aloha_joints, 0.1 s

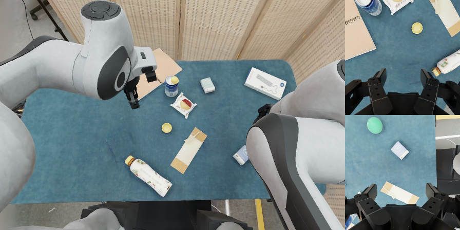R joints 0 -41 1 -154 0 113 46, 329 -244 308, 1 -1 -100, -100 0 -1, 85. L joints 1 -15 -12 -137 -4 122 12, 443 154 275, -1 0 -100, -92 -40 1, 60. Camera 160 3 840, 38 2 -93, 10 -100 2
[0.014, -0.267, -0.216, -2.398, -0.065, 2.130, 0.210, 0.70, 0.005, -0.721, 0.017, -2.686, 0.005, 1.974, 0.800, 1.00]

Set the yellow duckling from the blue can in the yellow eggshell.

[0.021, -0.118, -0.253, -2.283, -0.047, 2.156, 0.053, 0.70, 0.005, -0.721, 0.017, -2.686, 0.005, 1.974, 0.800, 1.00]
